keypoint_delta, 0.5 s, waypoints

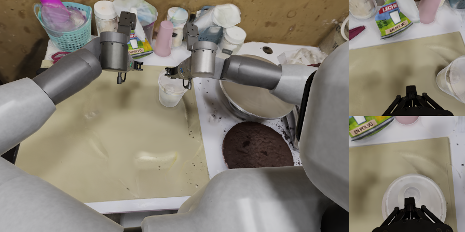R 103 601 529, -15 85 51, 99 12 9, 0. L -41 573 520, 12 80 59, 99 -11 -5, 0. Camera 725, 15 84 52, 98 -18 0

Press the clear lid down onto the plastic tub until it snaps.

R502514492503503498503503497 L499499501501502498501502499
